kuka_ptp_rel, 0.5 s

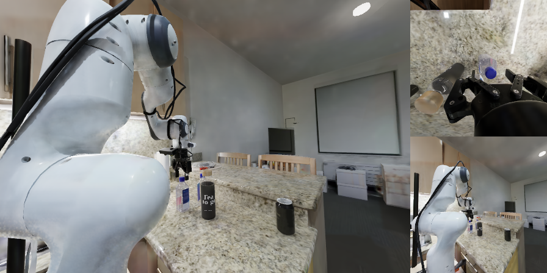R joints 36 7 4 -120 -1 129 42, 435 365 174, 0 0 -100, 0 100 0, 84. Camera -14 -266 387, 72 70 2, 70 -71 -4

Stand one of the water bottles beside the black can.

PTP_REL {A1 0.08, A2 0.34, A3 -0.06, A4 0.22, A5 -0.36, A6 -0.24, A7 0.53}
GRIP(16.0)
